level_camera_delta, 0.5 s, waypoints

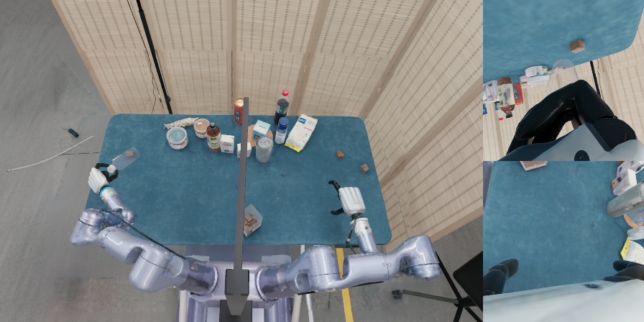R 378 1074 447, -52 79 33, -8 -43 90, 102, tips -16 72 136, -21 161 137, -27 79 86, -39 82 70, -56 79 65. L -544 1143 607, 36 40 84, -86 -20 46, 31, tips 8 97 112, 28 126 138, 30 80 88, 41 82 68, 57 79 64. Camera 1289, 2 87 50, 100 -2 0

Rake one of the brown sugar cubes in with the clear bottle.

L475520515513477467469t500500500
